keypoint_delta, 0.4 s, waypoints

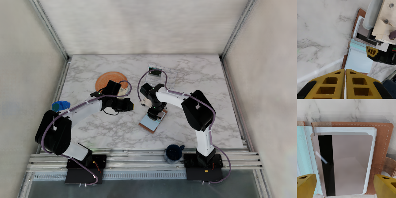R 60 932 450, 8 100 5, 52 -8 85, 65. L -87 857 441, 61 78 17, 79 -58 -19, 0. Camera 954, 1 86 51, 100 -1 0

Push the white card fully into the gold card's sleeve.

R498495499501506514508493518 L501499500499501501499501502
